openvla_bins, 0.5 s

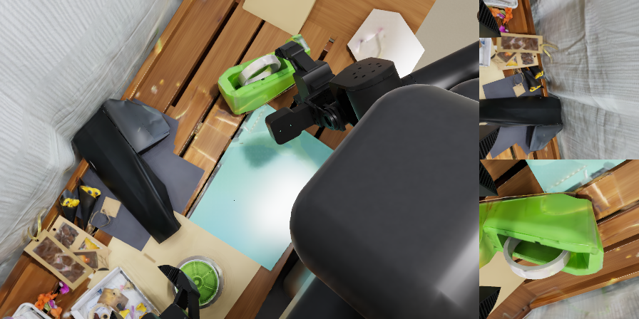R 92 -171 1132, -38 -36 85, -39 -78 -50, 93. L -166 203 934, -56 -47 68, 72 -69 11, 94. Camera 1193, 0 -17 -99

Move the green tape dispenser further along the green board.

123 119 126 67 158 118 255 128 128 128 128 128 128 255
